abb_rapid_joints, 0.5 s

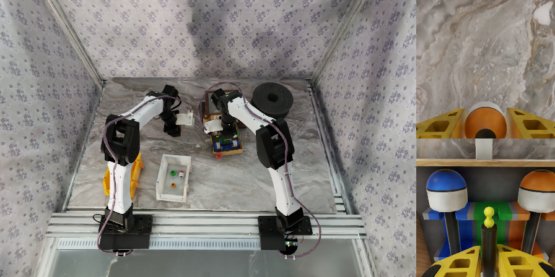R joints 29 129 108 -69 -2 -71, 377 -88 63, -1 2 -100, 99 17 -1, 10. L joints -20 125 97 -56 15 70, 408 129 49, 2 -26 -97, -100 -3 -2, 29. Camera -138 -15 952, 49 1 -87, 1 -100 0
T_ROB_R: MoveAbsJ [29.3,128.8,107.9,-69.2,-1.6,-71.1], vmax, fine, tool0;
T_ROB_R: g_MoveTo 9.8;
T_ROB_L: MoveAbsJ [-19.8,125.3,97.5,-55.8,14.6,70.1], vmax, fine, tool0;
T_ROB_L: g_MoveTo 29.2;

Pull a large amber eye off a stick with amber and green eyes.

T_ROB_R: MoveAbsJ [29.6,129.2,108.3,-68.9,-0.9,-70.2], vmax, fine, tool0;
T_ROB_R: g_MoveTo 0.0;
T_ROB_L: MoveAbsJ [-19.8,126.4,98.5,-57.1,15.3,70.8], vmax, fine, tool0;
T_ROB_L: g_MoveTo 18.7;
